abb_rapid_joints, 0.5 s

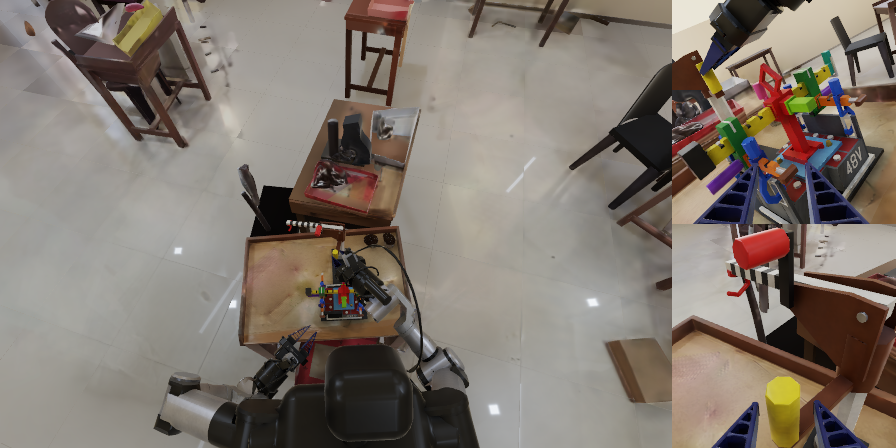R joints -33 -20 26 -103 -19 42 -79, 547 15 236, 79 54 -30, 56 -83 -1, 36. L joints -29 68 -98 -109 -110 65 -36, 285 119 169, 70 -71 5, -65 -66 -38, 32. Camera 51 19 1338, 50 -1 -87, -4 -100 -2
T_ROB_R: MoveAbsJ [-33.0,-20.0,25.8,-102.8,-19.4,42.2,-79.3], vmax, fine, tool0;
T_ROB_R: g_MoveTo 36.0;
T_ROB_L: MoveAbsJ [-29.2,68.4,-98.0,-108.7,-110.0,64.8,-36.2], vmax, fine, tool0;
T_ROB_L: g_MoveTo 31.9;

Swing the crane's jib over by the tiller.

T_ROB_R: MoveAbsJ [-34.5,-19.2,26.6,-99.1,-19.2,40.1,-79.5], vmax, fine, tool0;
T_ROB_R: g_MoveTo 35.9;
T_ROB_L: g_MoveTo 32.6;
